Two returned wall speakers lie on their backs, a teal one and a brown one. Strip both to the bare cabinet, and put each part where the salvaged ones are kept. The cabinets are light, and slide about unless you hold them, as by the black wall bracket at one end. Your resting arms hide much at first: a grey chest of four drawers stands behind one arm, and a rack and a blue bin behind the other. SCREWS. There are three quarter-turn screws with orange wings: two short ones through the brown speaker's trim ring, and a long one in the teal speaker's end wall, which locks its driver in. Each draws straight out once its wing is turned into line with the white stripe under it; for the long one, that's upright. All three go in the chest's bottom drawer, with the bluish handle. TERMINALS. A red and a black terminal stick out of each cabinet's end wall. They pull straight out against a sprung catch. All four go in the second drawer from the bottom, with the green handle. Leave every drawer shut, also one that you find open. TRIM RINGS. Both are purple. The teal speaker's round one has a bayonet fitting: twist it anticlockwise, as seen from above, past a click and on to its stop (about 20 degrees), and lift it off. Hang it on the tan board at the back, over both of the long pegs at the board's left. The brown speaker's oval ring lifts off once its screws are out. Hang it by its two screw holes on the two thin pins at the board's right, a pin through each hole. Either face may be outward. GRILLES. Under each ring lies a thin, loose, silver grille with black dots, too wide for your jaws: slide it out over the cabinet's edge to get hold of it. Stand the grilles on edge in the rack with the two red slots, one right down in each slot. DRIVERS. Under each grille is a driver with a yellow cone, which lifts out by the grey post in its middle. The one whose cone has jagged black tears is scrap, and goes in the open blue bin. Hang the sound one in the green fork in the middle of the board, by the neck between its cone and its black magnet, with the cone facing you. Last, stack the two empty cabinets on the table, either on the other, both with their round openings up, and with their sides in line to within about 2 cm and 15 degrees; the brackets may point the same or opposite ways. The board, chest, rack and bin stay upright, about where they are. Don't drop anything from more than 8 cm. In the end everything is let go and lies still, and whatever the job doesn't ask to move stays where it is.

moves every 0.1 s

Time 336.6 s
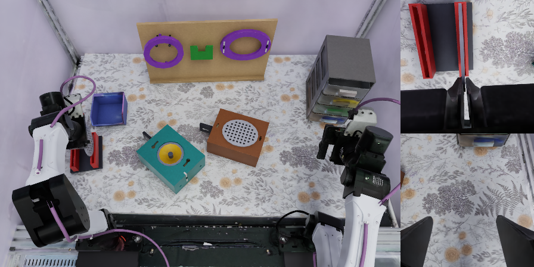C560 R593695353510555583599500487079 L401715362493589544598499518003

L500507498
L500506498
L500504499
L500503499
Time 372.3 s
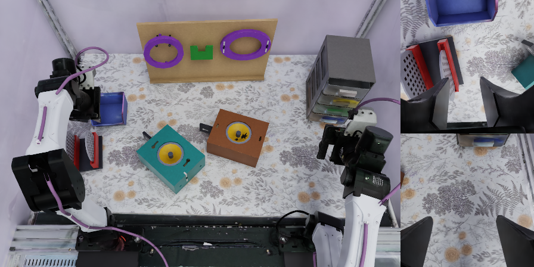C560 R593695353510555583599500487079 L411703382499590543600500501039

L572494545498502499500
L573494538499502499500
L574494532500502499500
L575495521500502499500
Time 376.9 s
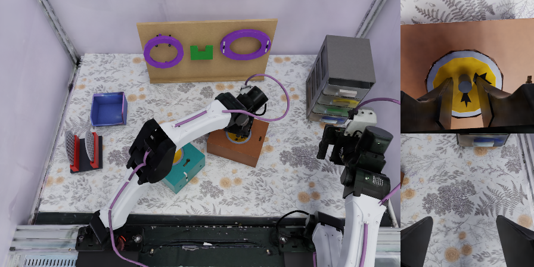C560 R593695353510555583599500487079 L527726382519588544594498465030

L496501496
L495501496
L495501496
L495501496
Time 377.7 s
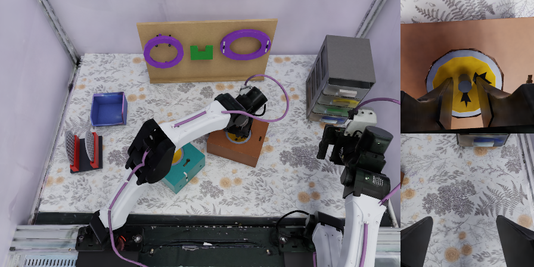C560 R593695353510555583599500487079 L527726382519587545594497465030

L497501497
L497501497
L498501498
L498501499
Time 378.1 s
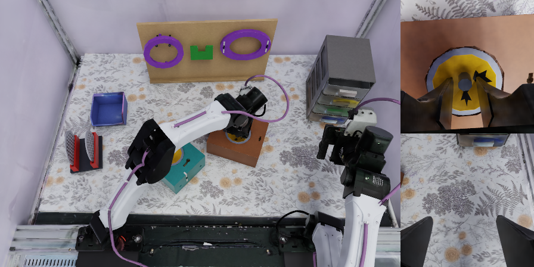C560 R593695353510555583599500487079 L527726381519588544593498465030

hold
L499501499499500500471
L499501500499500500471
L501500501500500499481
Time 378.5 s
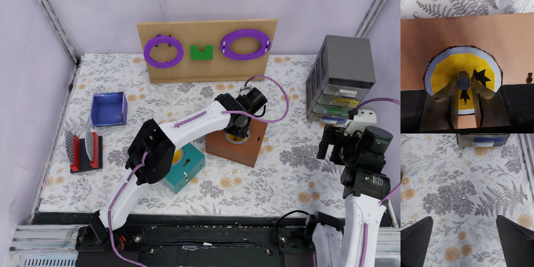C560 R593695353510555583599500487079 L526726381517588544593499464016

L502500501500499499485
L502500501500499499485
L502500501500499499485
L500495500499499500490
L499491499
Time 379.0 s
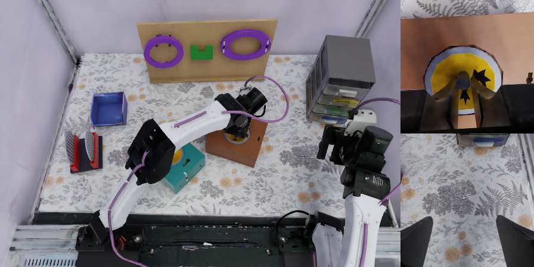C560 R593695353510555583599500487079 L526726380517589543593500464016

L498482498499500501490
L499474500
L502462502
L506454504502500497490
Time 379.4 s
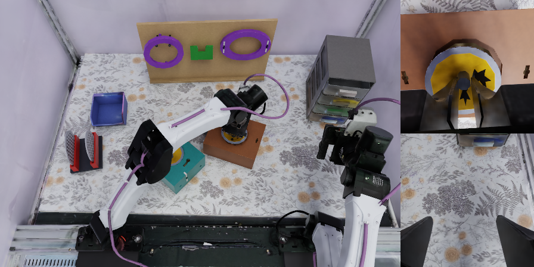C560 R593695353510555583599500487079 L523720379514590541593502464016

L510455507503500495490
L511463509503500494490
L508486507501500497490
L506503505
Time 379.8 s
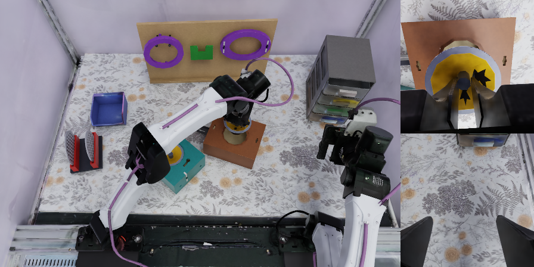C560 R593695353510555583599500487079 L525706380518588544594499465016

L507511505
L508511506
L510507508501500497490
L511504509502500496490
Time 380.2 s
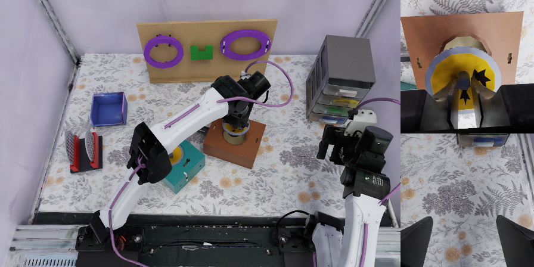C560 R593695353510555583599500487079 L524709379515589542594501465016

L512503509502500496490
L511502508502500496490
L509499505502500496490
L505497502
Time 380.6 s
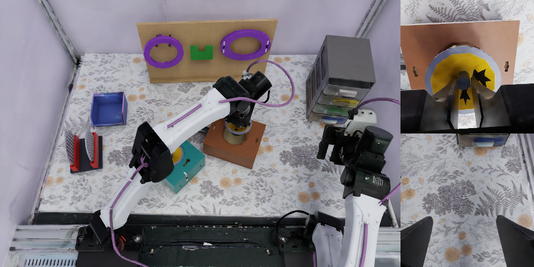C560 R593695353510555583599500487079 L526710381517588544594499465016

L503497500
L500498499
L498499498
L497499497
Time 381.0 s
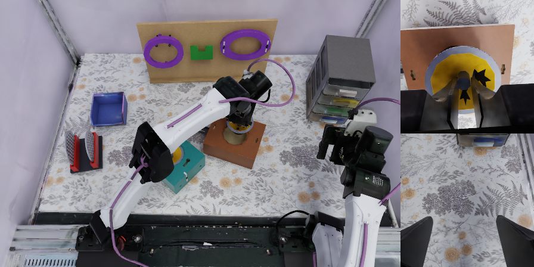C560 R593695353510555583599500487079 L527710382519588544593498465016

L497499497
L498496498
L499493499
L499493499
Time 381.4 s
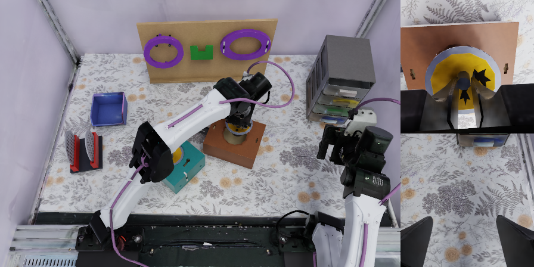C560 R593695353510555583599500487079 L526711381517589543593499465016

L500493499
L491491504
L482489508501498499490
L460486517501495499490
L442484526501493499490
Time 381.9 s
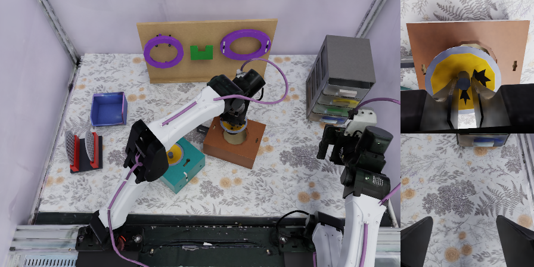C560 R593695353510555583599500487079 L519710383516589543595499468016

L426482532501492499490
L420481536501492499490
L419484535502492499490
L421488532501493500490
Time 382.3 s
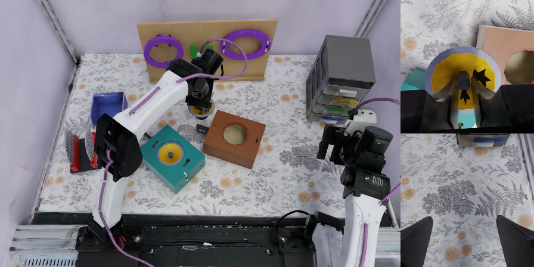C560 R593695353510555583599500487079 L492703394511589545598498482016

L421494528500494501490
L421496527500495501490
L419500523500495501490
L418502521501494501490
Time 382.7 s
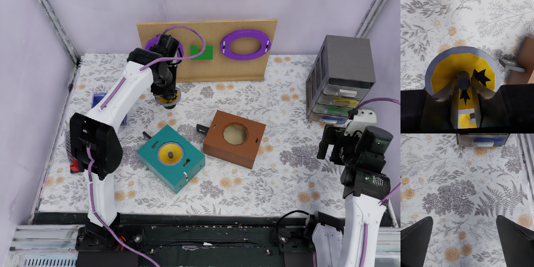C560 R593695353510555583599500487079 L464701402505589546600498494016

L417504518501494500490
L417506517502494500490
L417508515502495500490
L417511513501495500490
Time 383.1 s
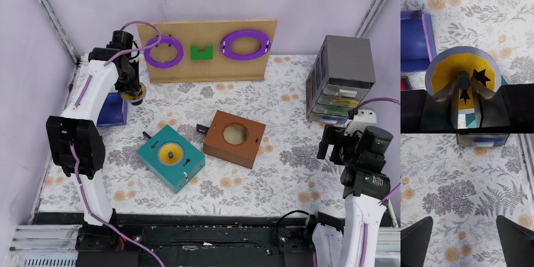C560 R593695353510555583599500487079 L434702406498589546600498507016

L425510512502496501490
L433510512502496500490
L451517511501498500490
L466524511501500500490
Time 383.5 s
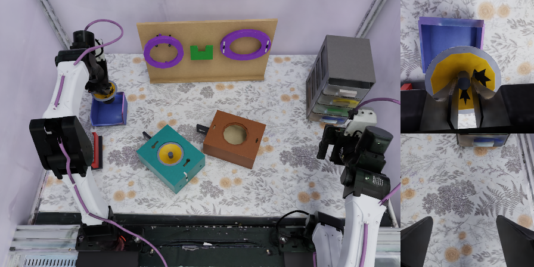C560 R593695353510555583599500487079 L411702407493587549599499517016

L483532509499502500490
L495539506497503499490
L501533506497503499490
L502525507497503499490
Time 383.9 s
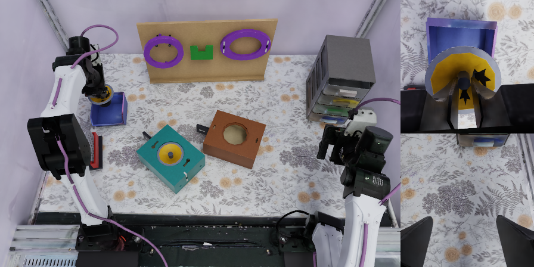C560 R593695353510555583599500487079 L409707407493587548599499517016

L501520508498503499490
L501518507498502499490
L501519506497502499490
L501519505497502499490
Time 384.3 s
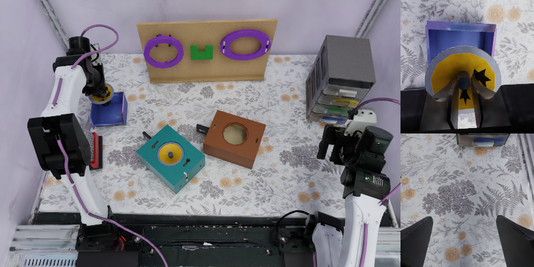C560 R593695353510555583599500487079 L409708408493587549599499516016

L501518504497502499490
L501512503
L500504501
hold
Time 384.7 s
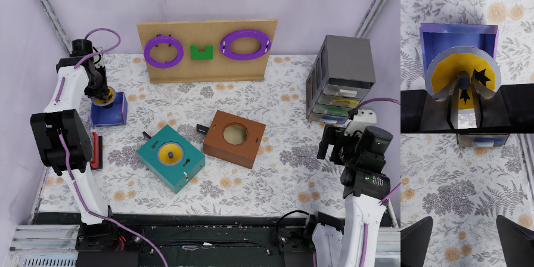C560 R593695353510555583599500487079 L409713409495588547599498515016

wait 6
L500498499
L500498499
L500498499
L500497500
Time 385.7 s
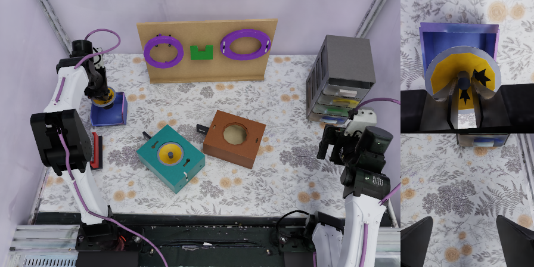C560 R593695353510555583599500487079 L409713409495588547599498515016

L500497500
L499504502
L497510504502500500490
L496519504
L495525505503501499490
L497528505
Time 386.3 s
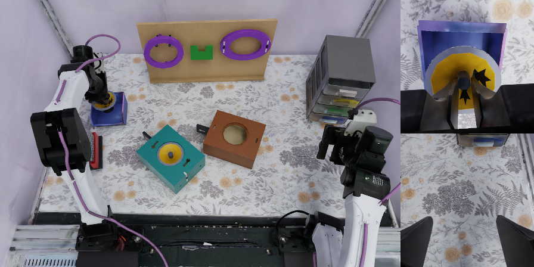C560 R593695353510555583599500487079 L408719408495589546599498515016

L498530507503501500490
L500529506502501500490
L501529506501501500490
L501527506
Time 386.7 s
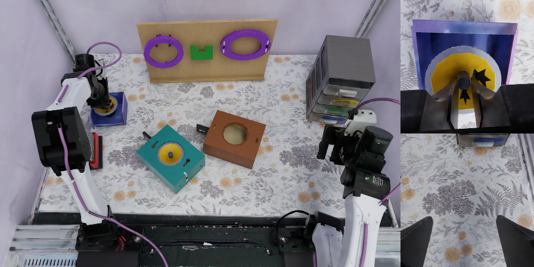C560 R593695353510555583599500487079 L407726408495588548599497515016

L501526505
L501521504
L501517503
L501513503
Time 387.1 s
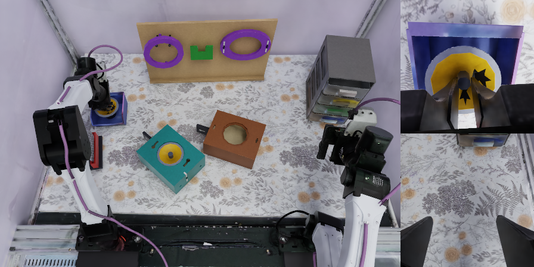C560 R593695353510555583599500487079 L407729409495587549599498515016

L501512502
L502513501
L502513500
L502512500
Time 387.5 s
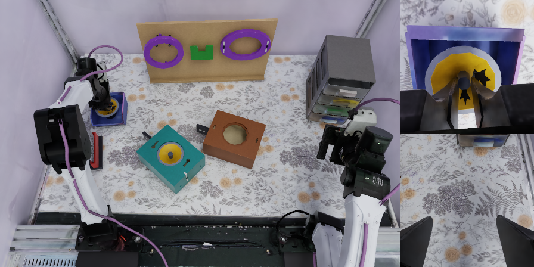C560 R593695353510555583599500487079 L407730409495587548599497515016

L502508499
L501503500
hold
L501498501
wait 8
L500498500500500500514
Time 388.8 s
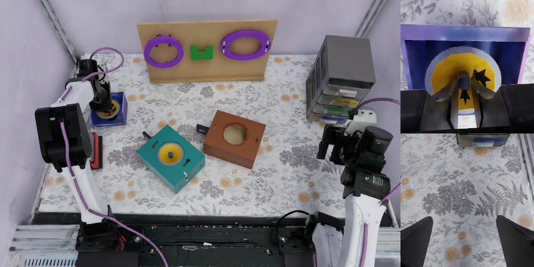C560 R593695353510555583599500487079 L407732409496588547599497514016

L500498500500500500514
L500499500500500500514
hold
hold
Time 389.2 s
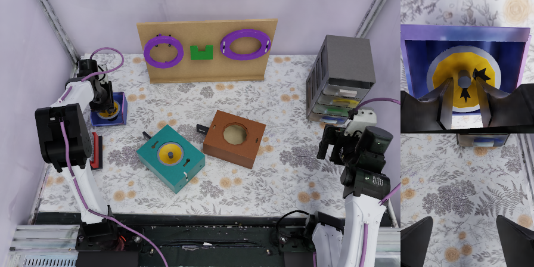C560 R593695353510555583599500487079 L407732409496588547599497514029

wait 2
L500492498499500500500
L501485495498500500500
L501471494
L501459494
L504450492499501500500
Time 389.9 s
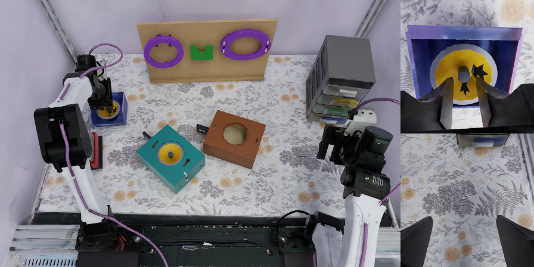C560 R593695353510555583599500487079 L407727409496589546599497514029

L507445490500502500500
L518454480499506500510
L529467472499510501510
L549481456496516501508
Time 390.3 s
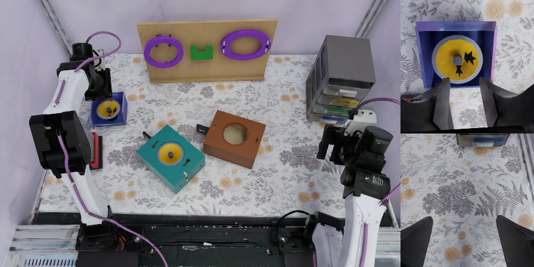C560 R593695353510555583599500487079 L412713407497587549600498509038

L562491445495521501500
L569495436493523501500
L570495435494524501500
L568494436494524502500
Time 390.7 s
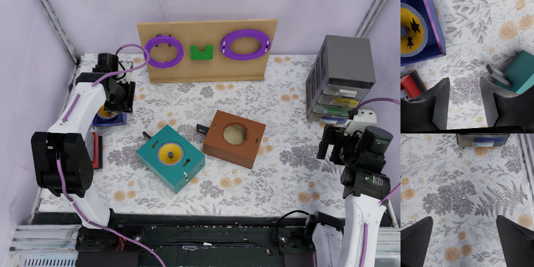C560 R593695353510555583599500487079 L434710391508589545599499485039

L566496435494523502500
L564498436493523502500
L561500435493522503500
L554501442494519503500
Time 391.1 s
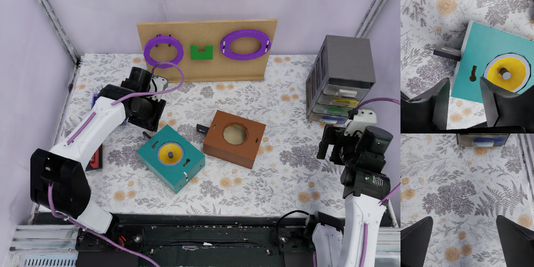C560 R593695353510555583599500487079 L458707374520590539590499457039

L547502448494516503500
L533509461495510502500
L522516471496506503500
L506523480496501503500
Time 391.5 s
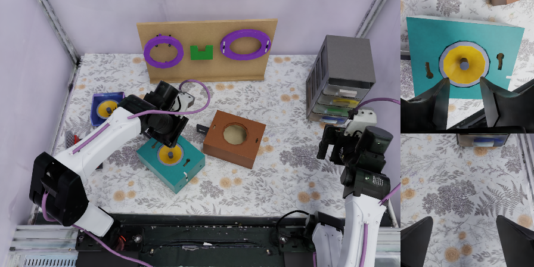C560 R593695353510555583599500487079 L472709362525591532582497442039

L499524487498499503500
L496517495499497502500
L497510498501497502500
L498503500501497501500
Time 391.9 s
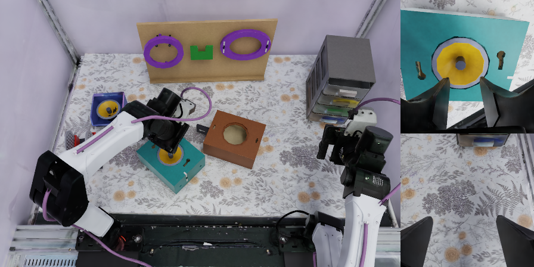C560 R593695353510555583599500487079 L472713360524592530582497442039

L497503500501497501500
L496504499
L496504498
L496503498
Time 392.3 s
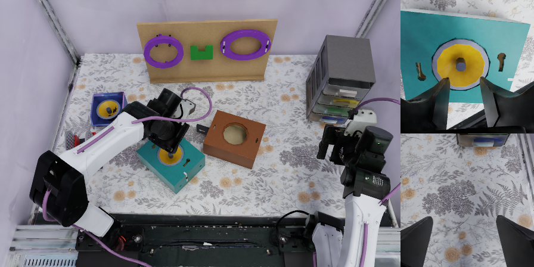C560 R593695353510555583599500487079 L471714360524592530582498443039

L497501498
hold
hold
hold
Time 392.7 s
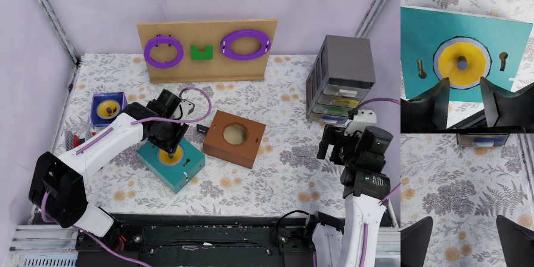C560 R593695353510555583599500487079 L471713360523592532583498445039

hold
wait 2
L500510503500501500500
L499519506501501499500
L499527506
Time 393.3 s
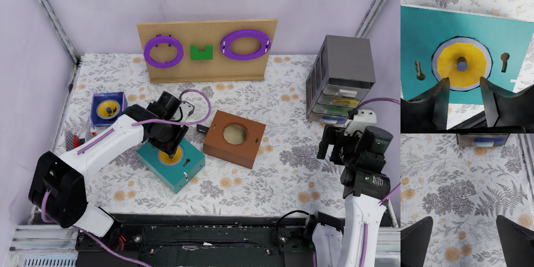C560 R593695353510555583599500487079 L470717359522592531583498445039

L500530506
L501527506501501499491
L501526506500501500491
L501519506500501500492
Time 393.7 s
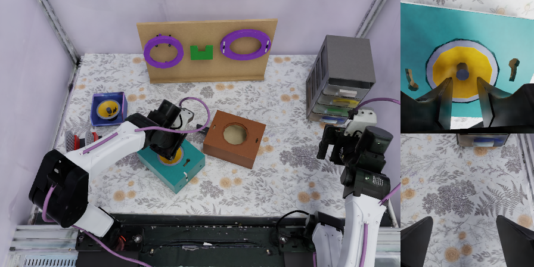C560 R593695353510555583599500487079 L470724359523592532583498445031

L501514506
L500508505
L500506505
L499506503
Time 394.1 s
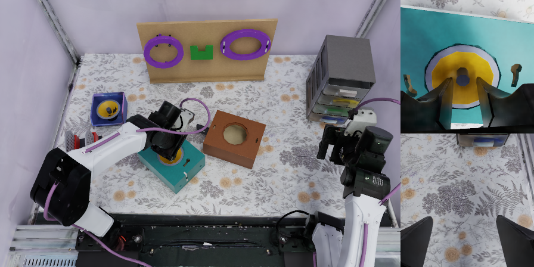C560 R593695353510555583599500487079 L471725360523592532583498444030

L499506503
L498506502
L499504501
L499502501
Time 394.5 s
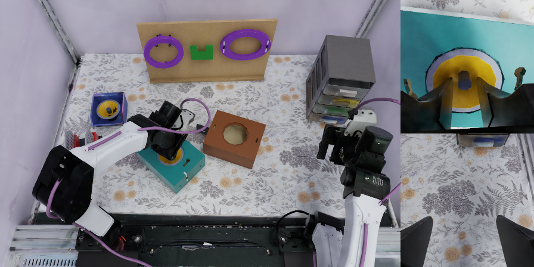C560 R593695353510555583599500487079 L470726360523592531583499444030

hold
hold
L499500500499500500471
L499500500500500501471
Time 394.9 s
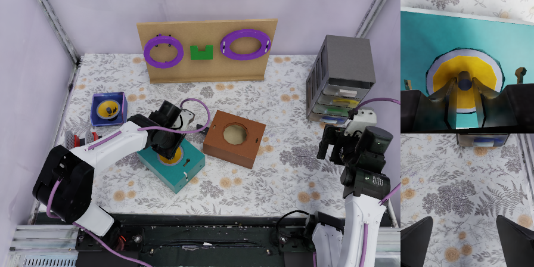C560 R593695353510555583599500487079 L470727360523592531583498444018

L500500500500500501481
L499500500500500501485
L499500500500499501485
L499500500500499501485
L498495498499500501490
L497490496498500502490
L496478495498500502490
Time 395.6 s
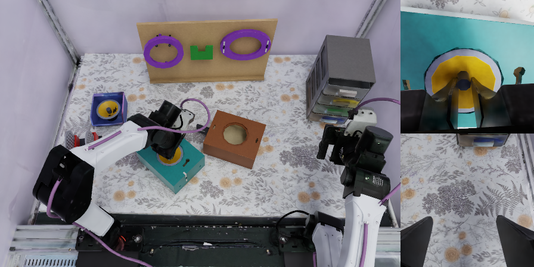C560 R593695353510555583599500487079 L470726360523593530582498443017

L496468494
L498455496
L499446497
L501446500503500498490
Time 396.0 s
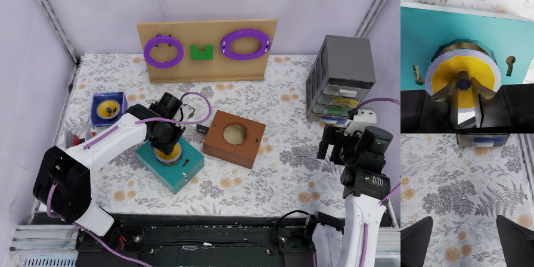C560 R593695353510555583599500487079 L470717360520594528583499444017

L502451501504500497490
L501466498503500497490
L500477497502500498490
L500483497502500498490
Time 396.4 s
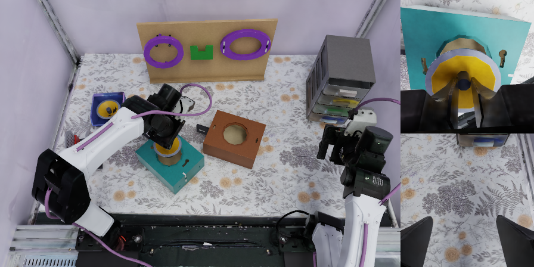C560 R593695353510555583599500487079 L470711360520594528583499444016

L501484498503500497490
L502484500504500496490
L503483501504500496490
L503484501504500496490
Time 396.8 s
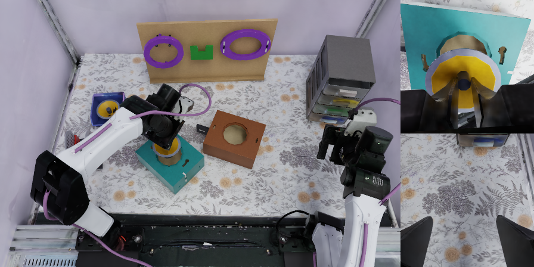C560 R593695353510555583599500487079 L469709360521593529583499444016

L503488501503500497490
L502495500
hold
L501503499
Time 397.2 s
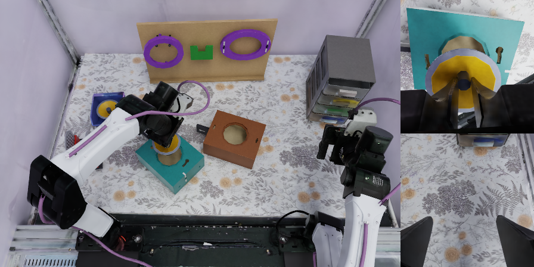C560 R593695353510555583599500487079 L470706360522592532583499444016

L501503500
L501503500
L501502500
L501502500
L501502500
L501502500
L501502500
L501502500
L502499509504502503490
L503494517510504506490
L508485533520508511490
L513477547528512514490
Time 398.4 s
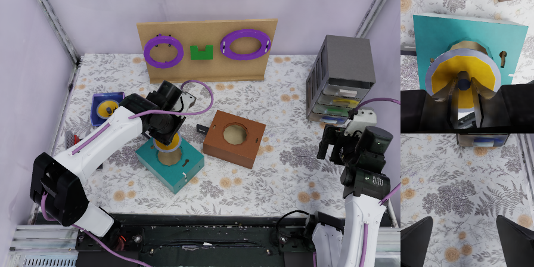C560 R593695353511555583599500487079 L471705364519591537581507441016

L520469560536516517490
L522464568541518519490
L522461571543518521490
L523457572545518521490
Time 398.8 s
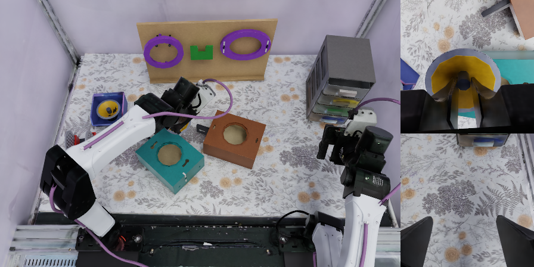C560 R593695353511555583599500487079 L478699379515579560565538434016

L522454571545517520490
L523452569545516519490
L521452564543515518490
L520456558541514518490
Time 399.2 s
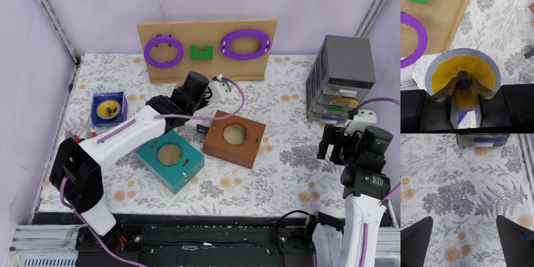C560 R593695353511555583599500487079 L485690397517556581544570443016

L519461552539514518490
L518462549538513517490
L518459548538513516490
L518456548539514515490
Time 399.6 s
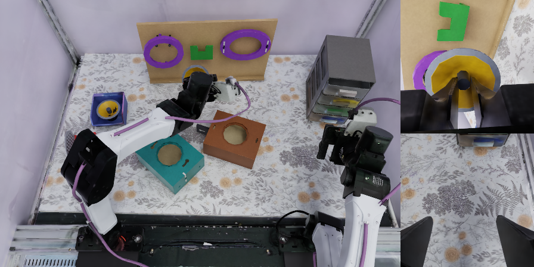C560 R593695353511555583599500487079 L493684410523534591522590461016

L515457548538514515490
L514459547537514514490
L512466542531511512490
L511470538526509508490
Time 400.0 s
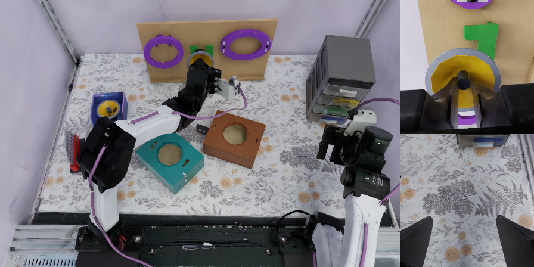C560 R593695353511555583599500487079 L496684423531517594503598481016

L508468533521507503490
L505466529519505500490
L501470528515503498490
L499476529513502498490
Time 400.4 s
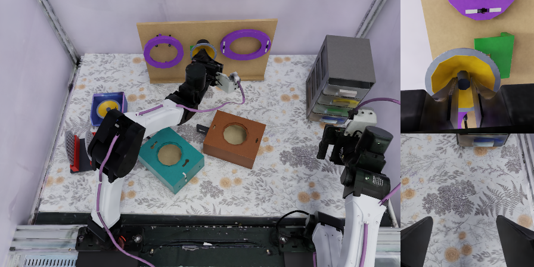C560 R593695353511555583599500487079 L498683433535510593498599490016

L498482527511501498490
L497485525509500497490
L497483516509500497490
L498480508508500497490
